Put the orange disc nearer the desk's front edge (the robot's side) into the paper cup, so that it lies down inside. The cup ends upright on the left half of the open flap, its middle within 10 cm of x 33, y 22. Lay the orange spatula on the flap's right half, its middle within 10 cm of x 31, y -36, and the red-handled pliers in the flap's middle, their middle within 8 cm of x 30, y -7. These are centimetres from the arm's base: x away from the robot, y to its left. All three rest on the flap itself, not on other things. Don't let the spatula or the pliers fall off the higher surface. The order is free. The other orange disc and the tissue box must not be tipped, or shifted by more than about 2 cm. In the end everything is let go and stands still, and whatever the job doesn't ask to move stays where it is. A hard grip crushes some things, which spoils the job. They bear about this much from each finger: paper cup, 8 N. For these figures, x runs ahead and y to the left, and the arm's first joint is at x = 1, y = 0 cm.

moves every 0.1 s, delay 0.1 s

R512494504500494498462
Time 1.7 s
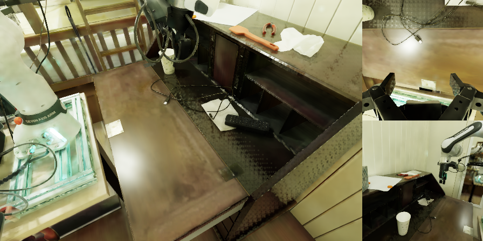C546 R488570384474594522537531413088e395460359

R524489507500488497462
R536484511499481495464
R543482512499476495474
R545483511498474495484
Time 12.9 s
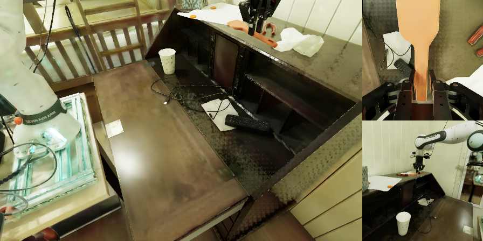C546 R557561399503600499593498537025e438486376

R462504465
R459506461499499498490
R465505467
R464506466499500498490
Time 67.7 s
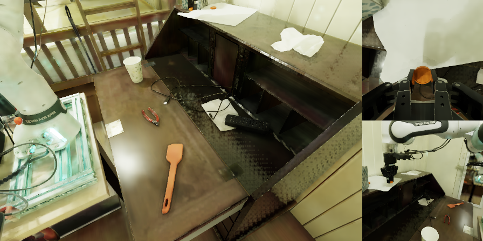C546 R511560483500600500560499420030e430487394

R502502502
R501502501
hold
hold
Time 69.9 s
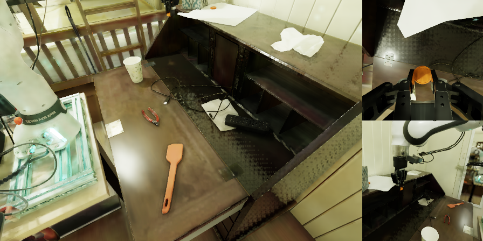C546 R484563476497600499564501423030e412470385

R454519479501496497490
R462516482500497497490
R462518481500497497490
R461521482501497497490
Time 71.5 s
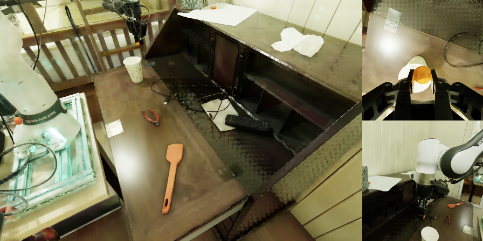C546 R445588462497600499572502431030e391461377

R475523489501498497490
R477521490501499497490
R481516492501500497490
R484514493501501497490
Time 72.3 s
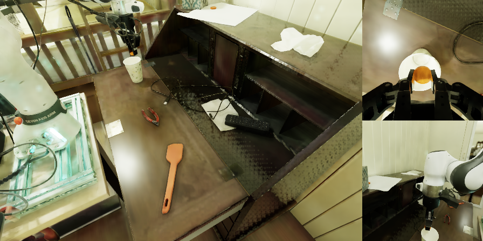C546 R436597459497600500574502433030e390461377

R489511497501501497490
R490512497501501497490
R491510497
R493508498
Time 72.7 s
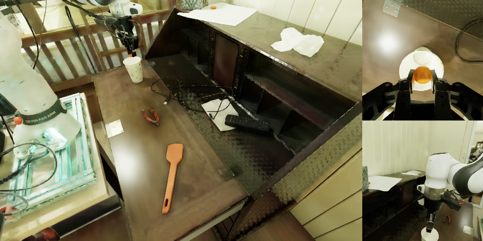C546 R434600458498600500574502433030e389461377

R494506499
R495505499
R495505499
R495505499
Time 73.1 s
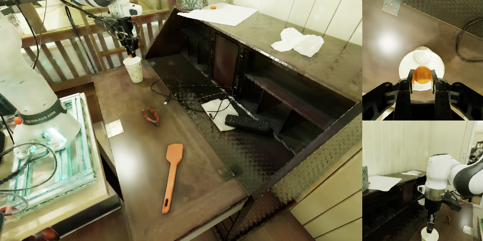C546 R434600458498600500574502433030e389461377

R496505499
R498503498
R501501498
R503500498
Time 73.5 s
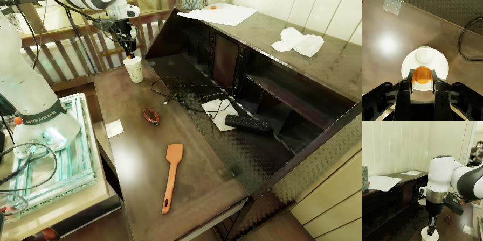C546 R432601458500600501574501432030e389461377

R503499499
R502499499
hold
hold
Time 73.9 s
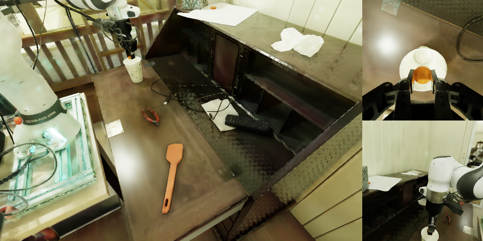C546 R433601457500600501573500432030e389461377

hold
R500508500
R500516499
R500517499
R499521500
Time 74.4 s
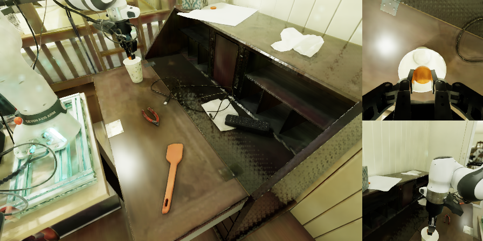C546 R433603457502600500574499432030e390461378

R499522501
R499522502
R499520502
R500518502
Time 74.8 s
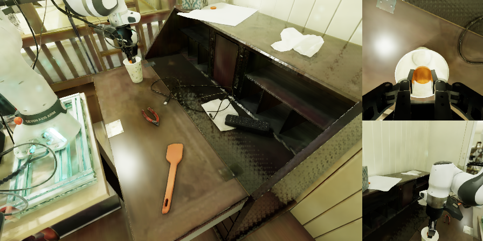C546 R433607457502600500574499433030e393462379

R501516501
R502516501
R502515501
R502514501
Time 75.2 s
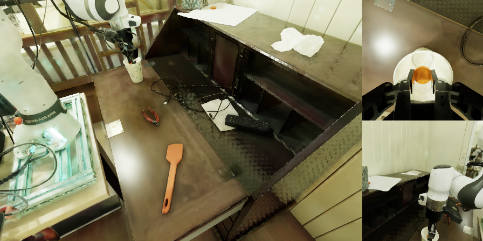C546 R433611457501600501574499433030e397464381

R501511501
R501508501
R501506502
R502505502
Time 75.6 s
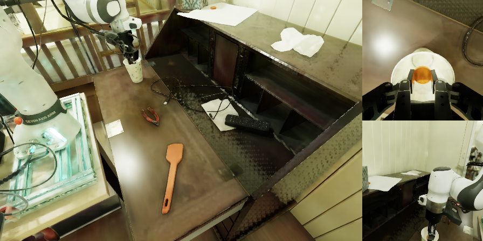C546 R433612457501600501574500433030e399464382

R502505502
R501505502
R500504503
R500502503
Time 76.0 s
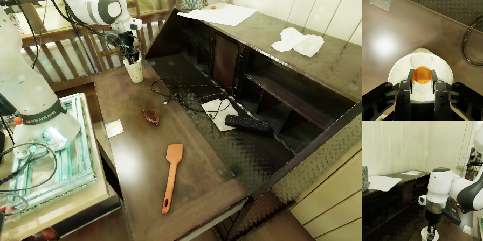C546 R433614456500600500573500432030e400465382

R500500503
hold
hold
hold
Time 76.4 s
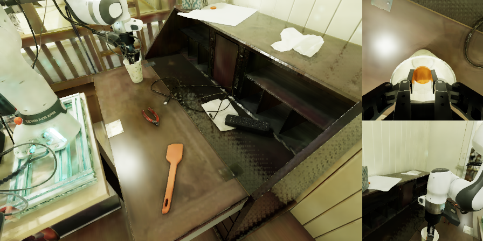C546 R433614457500600501573501432030e400465383

hold
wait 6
R500499498499500500514
R500499498499500500509
R500499498499500500509
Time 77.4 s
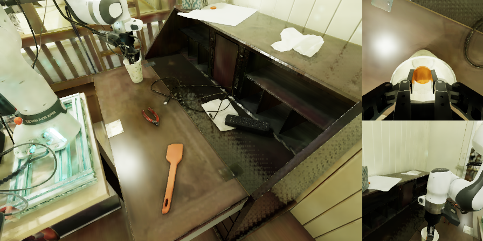C546 R433614457500600501573501432033e400465383

hold
hold
hold
hold
